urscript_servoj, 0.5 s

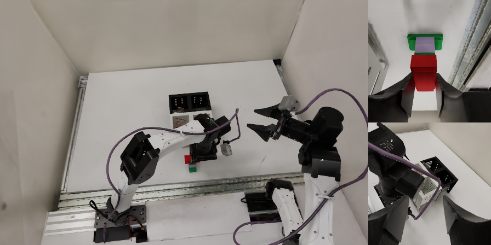R joints -15 35 58 -33 -67 -22, 183 -197 364, 61 79 -7, 78 -58 22, 51. L joints -62 119 101 -73 0 27, 187 -8 88, -1 2 -100, -100 -2 1, 31. Camera -184 49 966, 53 -3 -85, -10 -100 -2
servoj([-0.2664, 0.6052, 1.0093, -0.5766, -1.1774, -0.3839]) # right
rq_move(104) # right
servoj([-1.0794, 2.0799, 1.7627, -1.2807, 0.0002, 0.4719]) # left
rq_move(163) # left

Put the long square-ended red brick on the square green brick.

rq_move(101) # right
servoj([-1.0791, 2.0804, 1.7617, -1.2796, 0.0000, 0.4722]) # left
rq_move(114) # left
